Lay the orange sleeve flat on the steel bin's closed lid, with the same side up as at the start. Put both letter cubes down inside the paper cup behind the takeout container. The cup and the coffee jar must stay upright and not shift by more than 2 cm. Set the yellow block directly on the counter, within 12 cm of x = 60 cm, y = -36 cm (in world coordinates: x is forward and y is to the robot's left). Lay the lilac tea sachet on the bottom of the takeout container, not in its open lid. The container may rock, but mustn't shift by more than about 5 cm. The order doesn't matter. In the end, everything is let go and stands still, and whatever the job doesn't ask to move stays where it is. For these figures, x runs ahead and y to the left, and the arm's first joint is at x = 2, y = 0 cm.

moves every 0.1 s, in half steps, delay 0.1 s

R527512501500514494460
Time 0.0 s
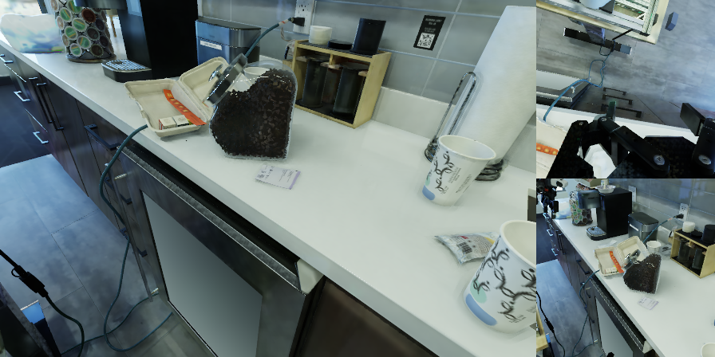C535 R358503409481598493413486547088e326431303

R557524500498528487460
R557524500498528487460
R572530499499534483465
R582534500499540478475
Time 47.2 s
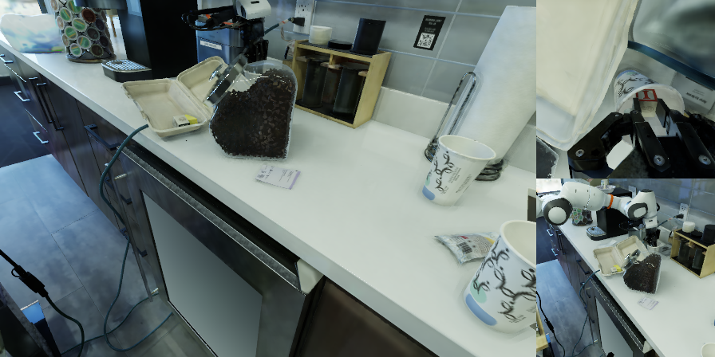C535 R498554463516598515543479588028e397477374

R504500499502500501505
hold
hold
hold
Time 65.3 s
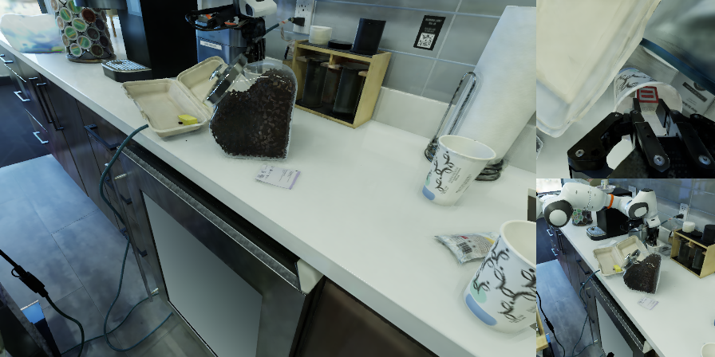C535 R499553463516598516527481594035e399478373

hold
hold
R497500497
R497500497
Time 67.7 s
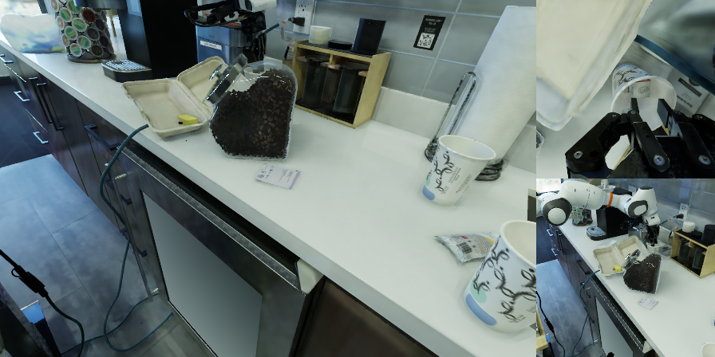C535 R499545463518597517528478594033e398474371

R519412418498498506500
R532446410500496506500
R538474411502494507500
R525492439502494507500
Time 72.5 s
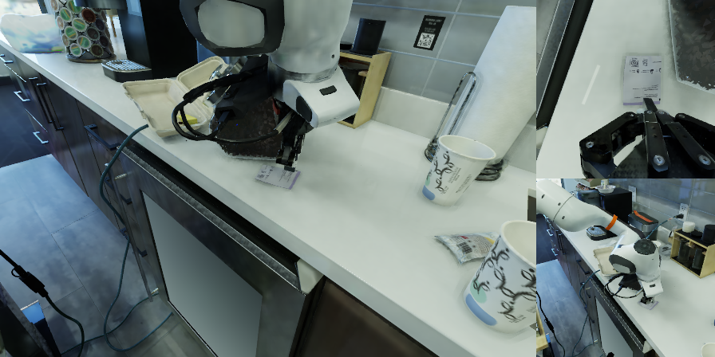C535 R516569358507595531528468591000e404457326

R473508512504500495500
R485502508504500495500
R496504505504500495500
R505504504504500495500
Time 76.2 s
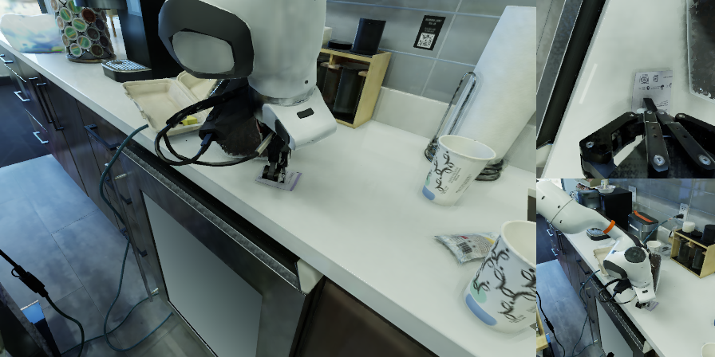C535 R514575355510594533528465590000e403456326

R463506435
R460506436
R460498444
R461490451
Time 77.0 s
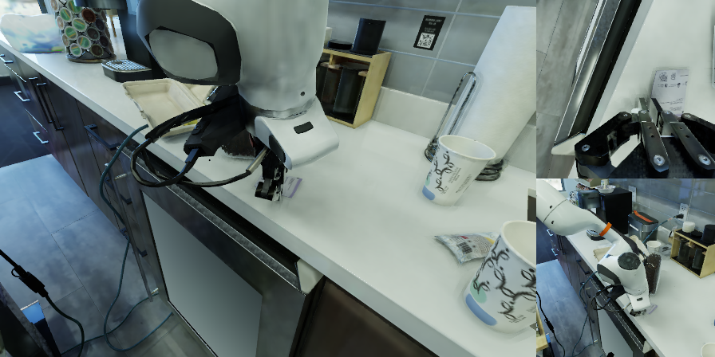C535 R510574344508595530527469591021e401454324

R486460497446500516540
R494460500444502515540
R499466496458502511540
R504474489473504506536
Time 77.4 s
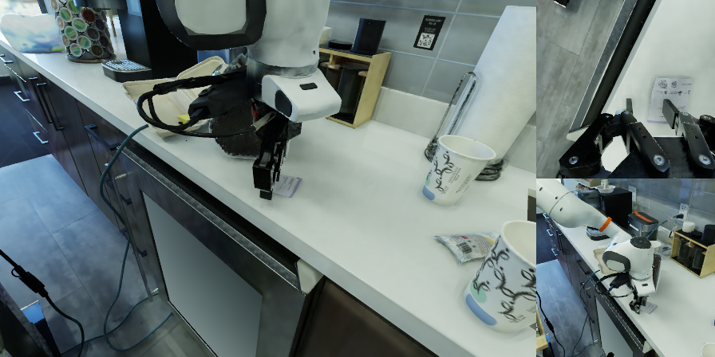C535 R508570346500600506527494596056e400453330

R507484479487504502527
R506492475491504501518
R506494477494502500509
R505492485494502500500
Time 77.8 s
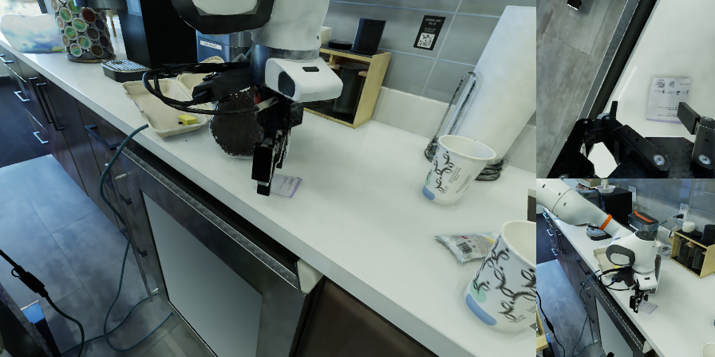C535 R508569344499600502528498596083e400453333

R505492491
R503494497
hold
hold
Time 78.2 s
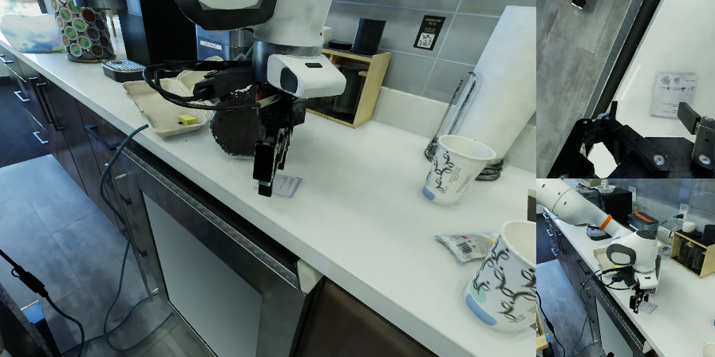C535 R509568343499600500529501596082e400453333

hold
hold
R510504520504494512500
R521508539507490523500
R534512551509484530500
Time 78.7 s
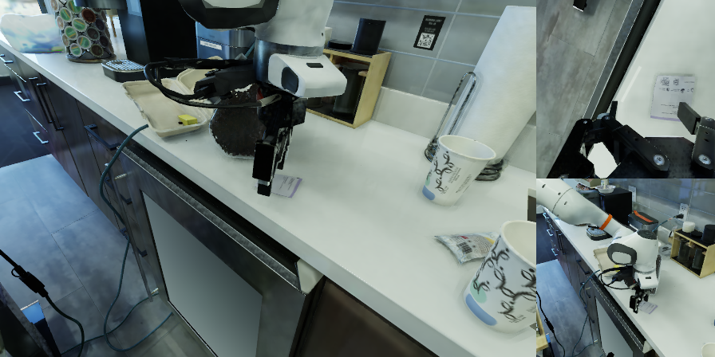C535 R508568345494600500528502596082e402456333

R543518554511482531500
R542522546511484523500
R539532536510488514500
R532534532508492507500
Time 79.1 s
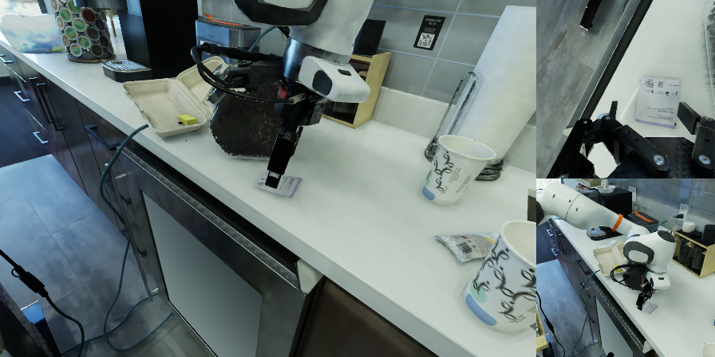C535 R511570350481598501522503597082e410467334

R523526527507494504500
R515520524508494503500
R512516521508494501500
R508516520506496500500
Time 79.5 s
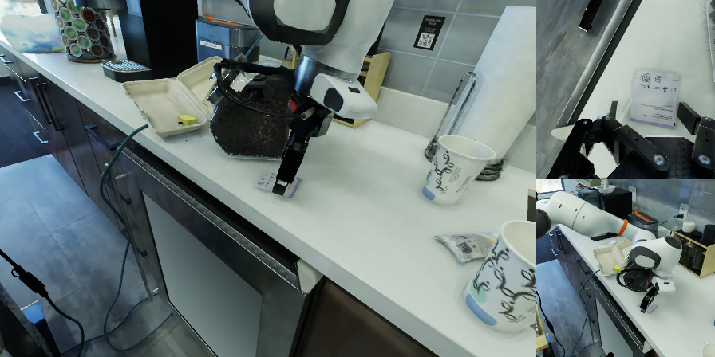C535 R514574351479598501522503598082e414473334

R504516518506496500500
R503518518506496500500
R503518518507496498500
R504512518507496498500
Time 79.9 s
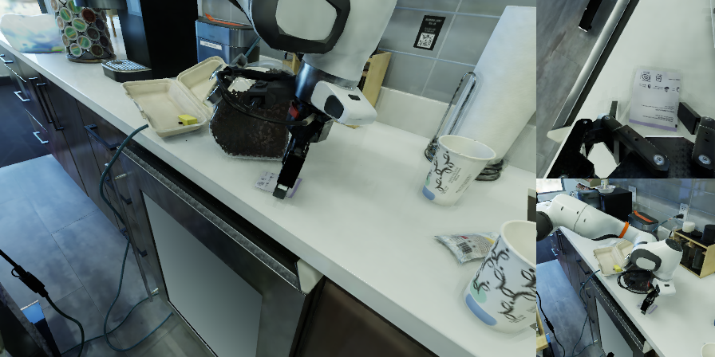C535 R513576351478598501521504598082e414475334

R507508517507496498500
R507504517508496496500
R507502517508496496500
R507502517508496496500
R507502517508496496500
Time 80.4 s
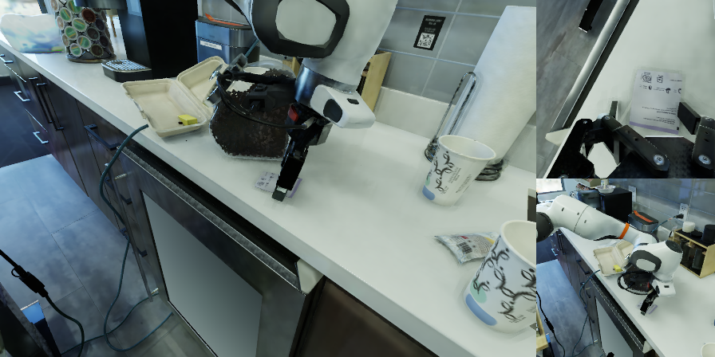C535 R513577352478597502521503598082e415475334

R508502515505496497500
R506504513
R504504508
R504504506
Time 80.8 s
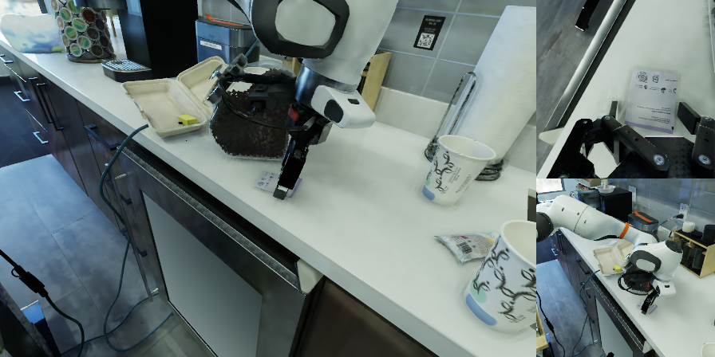C535 R514577353478598504520501598082e415476334

R503502503
hold
hold
hold
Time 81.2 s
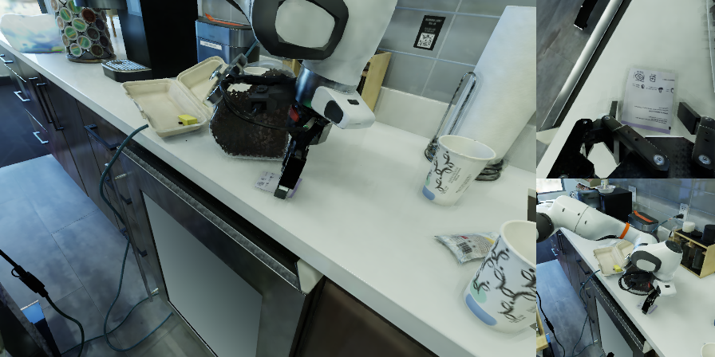C535 R514578354479598504519500598082e415476335

R499500496
R499500496
R497500495
hold
hold
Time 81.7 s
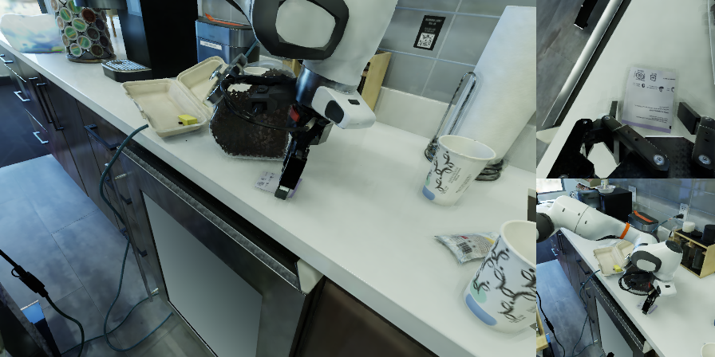C535 R514578354479598504519501598082e415476335

hold
hold
R497500501502500501462
R498500499502500501462
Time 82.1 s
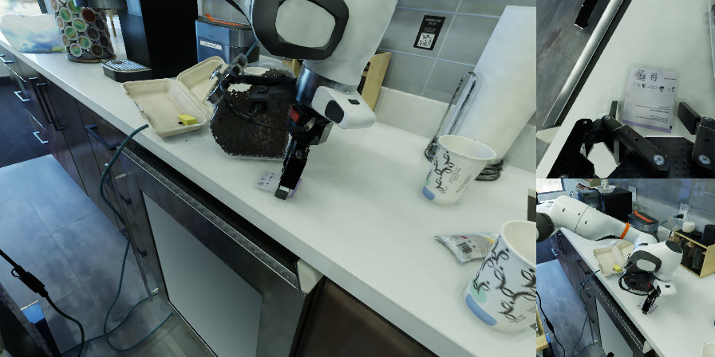C535 R514578354479598503519501598079e415476335

R498500499502500501465
R495502496500500500475
R492506493499500502485
R491506495499500502486
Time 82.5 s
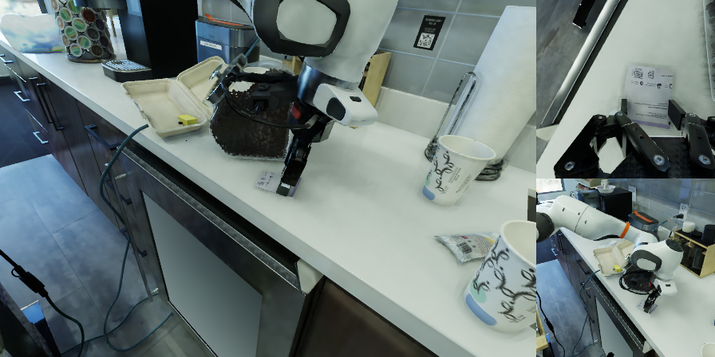C535 R515577354480598504520500598059e415476335

R491506495499500502486
R491506495499500502486
R491506495
R491506495
R491506495
R491506495
R492472485
R492436474
R492438474
R493440483
R496452494
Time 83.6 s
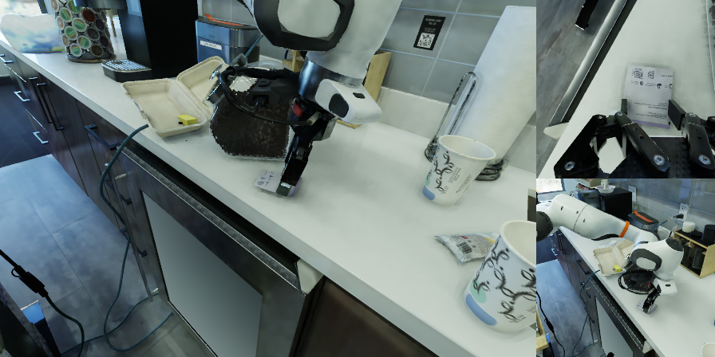C535 R515573351479598504520500598059e414475334

R493466502
R492474504
R494474504
R494476504
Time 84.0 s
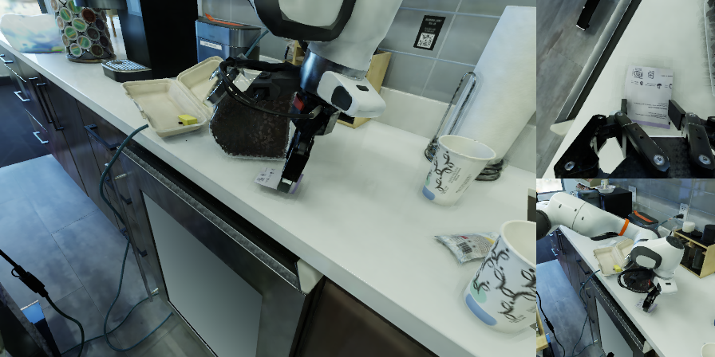C535 R515571351479598504520500598059e414473334

R496480505
R497488503
R497498503
R500504500
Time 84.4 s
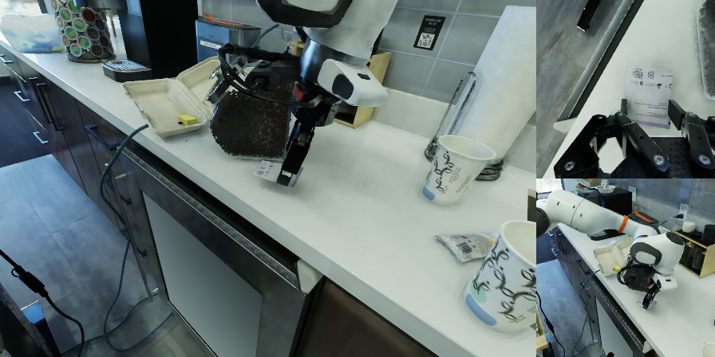C535 R514568351479598504520500598059e413472334

R501506498
R503504497
R505502497
R505502497
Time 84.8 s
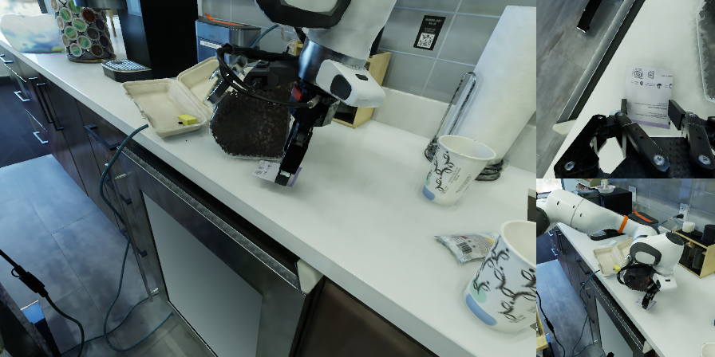C535 R514569351478598504519500598059e412471333

R505502497
R504502499
R504502499
R504502499
R486458497502506501490
R468416494501512503490
R450376492503516505490
R431350492504520508490
R418346500505522510490
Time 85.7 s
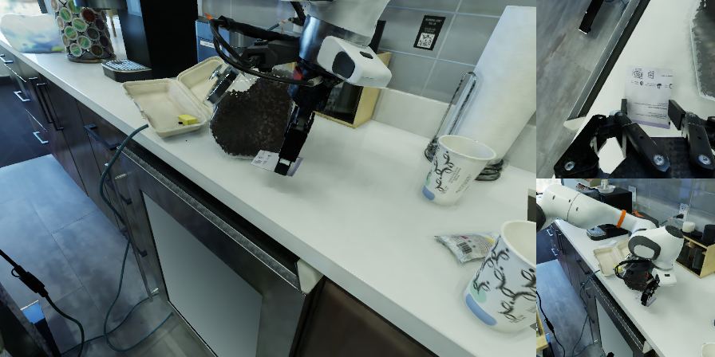C535 R511556349478598504523501597059e409465332

R411352508507524511490
R403374525507524511490
R399390538509524509490
R399418551508524509490
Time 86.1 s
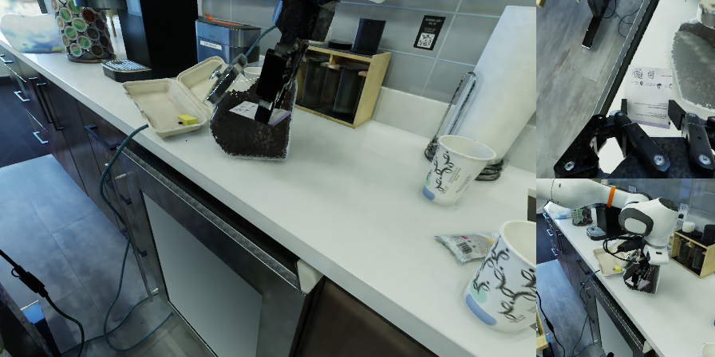C535 R501535350476597508532500595059e400453331

R400436559508522509490
R406452561506520508490
R406462566506518508490
R410468569506518508490
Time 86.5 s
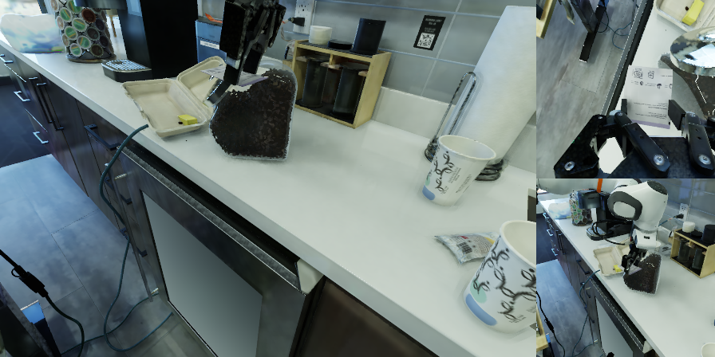C535 R490527357474596511539500592059e390445331

R409470571506520508490
R432476553506516506490
R433482556507516504490
R434486560507518504490
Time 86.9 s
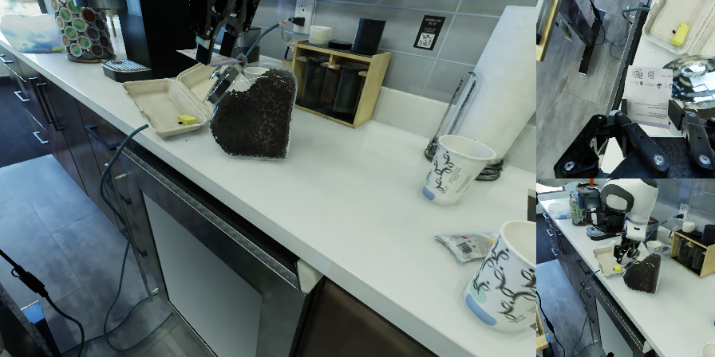C535 R479523365471595513543501590059e383440332

R431488568507520504490
R432496578506520502490
R432502583506520502490
R435506580506520502490
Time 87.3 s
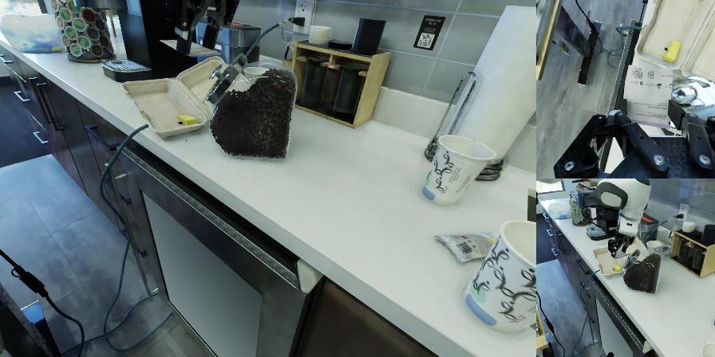C535 R470523375469594515548501588059e377436333

R438516578508522503490
R442524578508522503490
R445530577508522503490
R449536578506522502490
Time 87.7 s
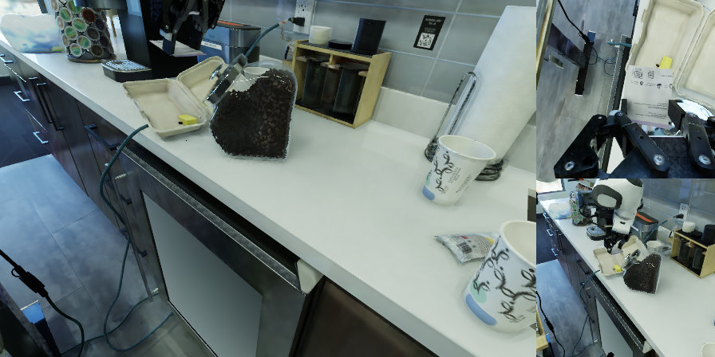C535 R461527386468593518553502585059e373434334

R451540578506522502490
R453542579508522503490
R465530560508518501490
R468530559506518502490
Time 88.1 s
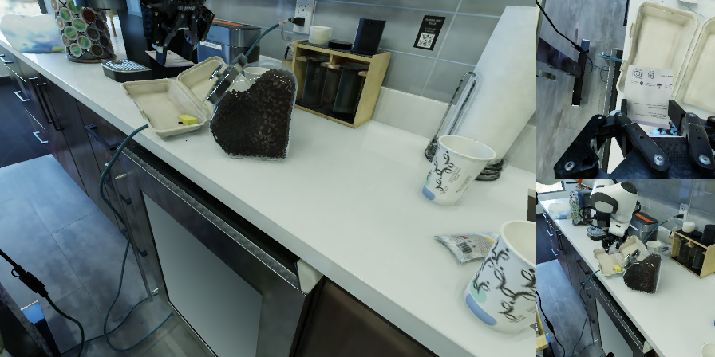C535 R454534396468592521558502582059e371434336

R467530561506520502490
R463534572508522503490
R470526559506518502490
R468528563506518502490
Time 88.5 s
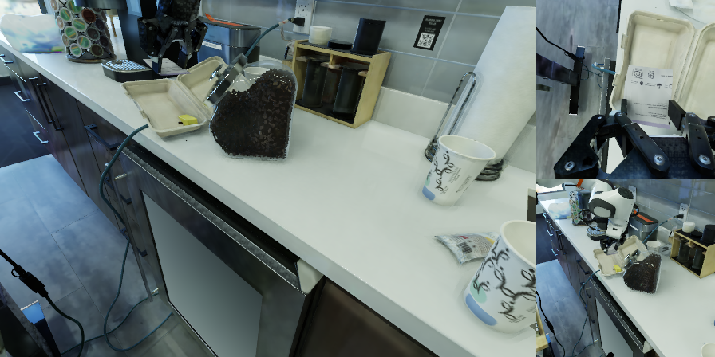C535 R448540404468592523561502579059e370434337

R470532566508520503490
R465538575507522504490
R473530561505518504490
R476540559505518504490
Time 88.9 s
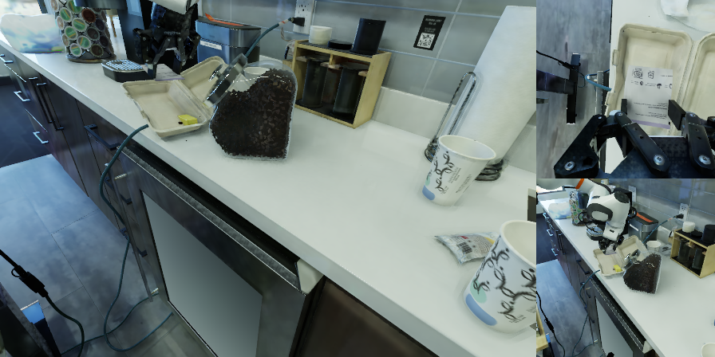C535 R442545412468591525565502576059e370434339

R479548563507518504490
R480552561507518504490
R485564552505516504490
R491564541503514503490
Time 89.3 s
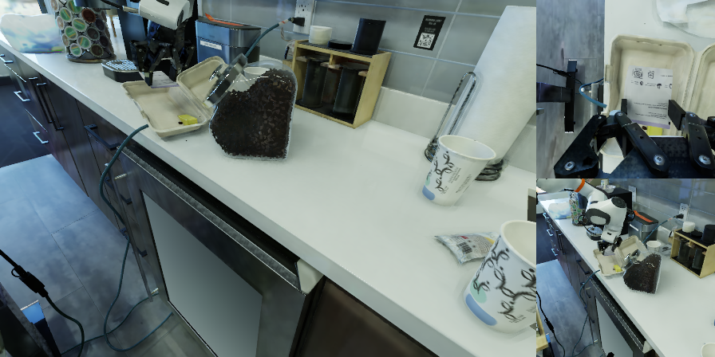C535 R438552418468591527568502574059e371435341

R496562532504512501490
R501548528504512501490
R504540525506510502490
R505532523506510502490
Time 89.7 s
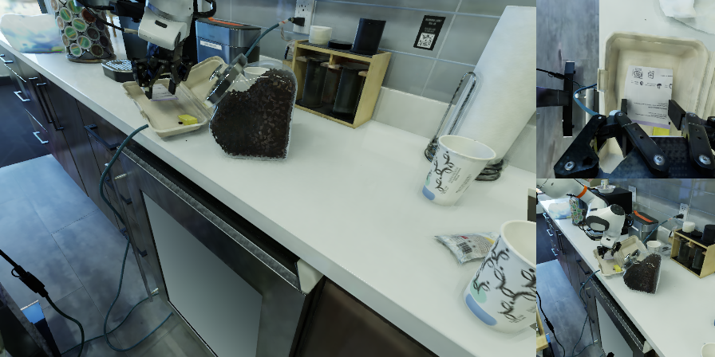C535 R436560421468591527569502573059e374437343

R505526523506508502490
R506524521506508502490
R506518521506508502490e506508519
R506518519506508500490e506508519
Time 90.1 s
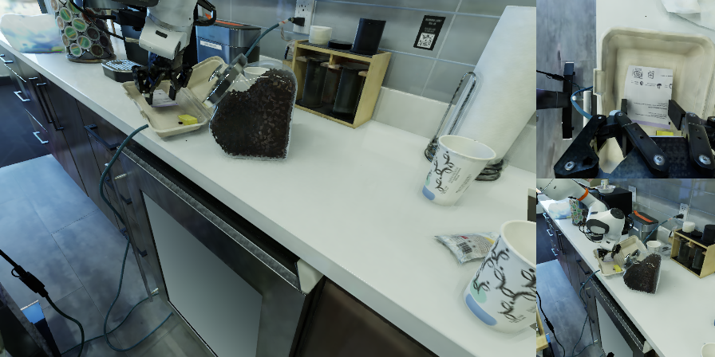C535 R435564421467590528569503572059e375438344

R509518518504506499490
R509520516504506499490
R510518514504506499490
R511514512504506499490
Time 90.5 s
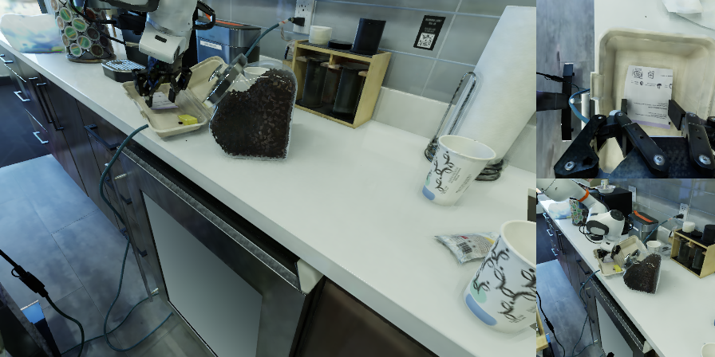C535 R434566423468590528569503572059e376438346

R513510511504506499490
R513506511504506499490
R513504511504506499490
R513504511504506499515
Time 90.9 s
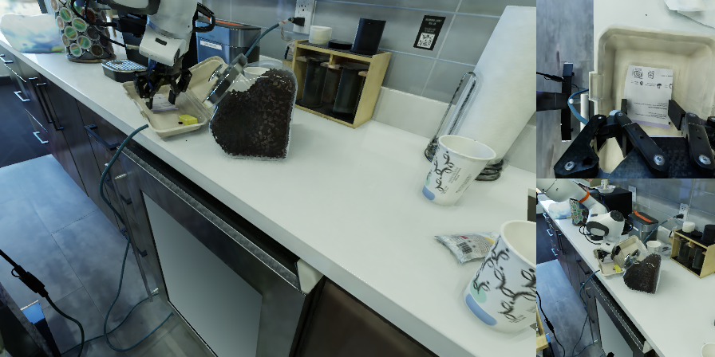C535 R434567423468590528570502572059e376439346

R512504508504506501515
R508504507504504501515
R506502506502502501507
R504500506
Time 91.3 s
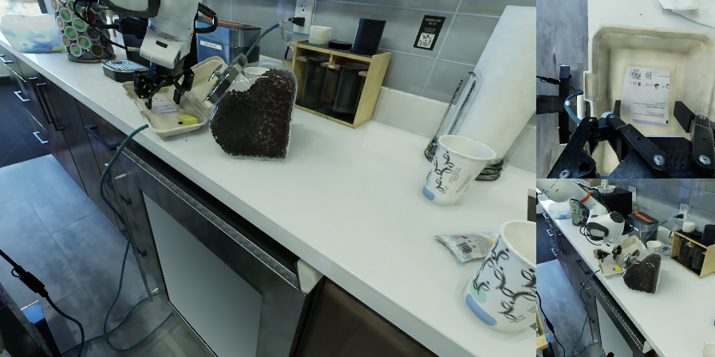C535 R435567423469590531571501570074e376439347

R503498505
R503498505
hold
hold
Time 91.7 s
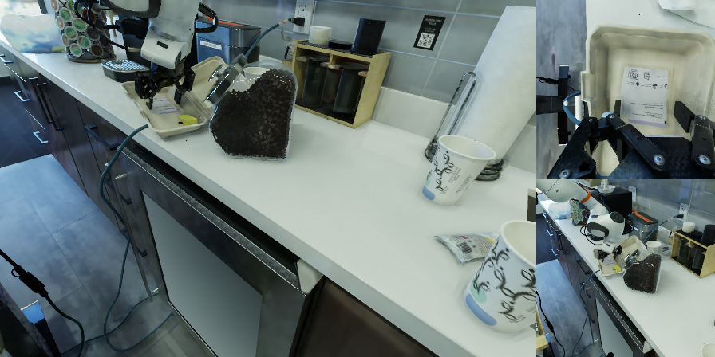C535 R436567424469590531571501570074e377439347

hold
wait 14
R502476494493502496500
R508452490487504489500
R514434484482506485500
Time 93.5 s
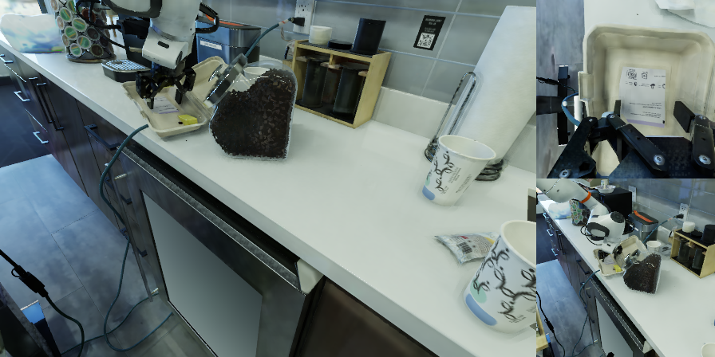C535 R437566424470591530572501569074e376439347

R516422478479506480500
R535440463477506480500
R554464451477506482500
R551484454482506485500
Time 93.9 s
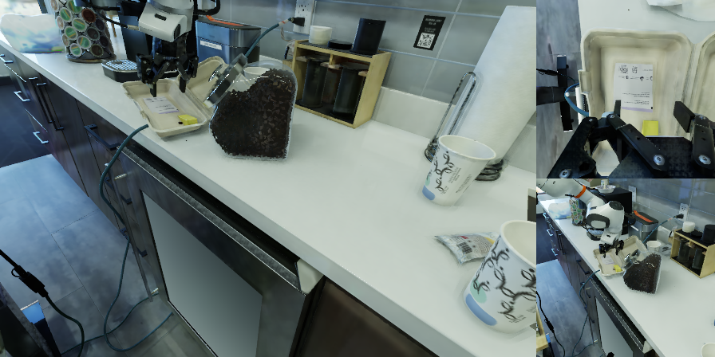C535 R442557422480595522575500566074e372436345

R559500454483504488466
R560506459485504489466
R560510465485502489469
R551510475486502491478
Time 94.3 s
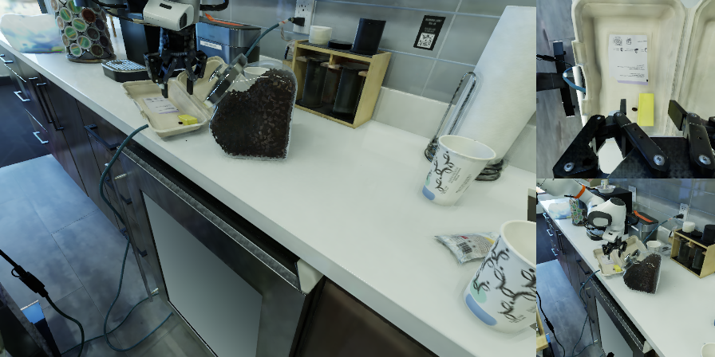C535 R451557415486598516577501564052e373437345

R542518482490500492488
R534522486491500495500
R529524489493500496500
R526520492493500496500
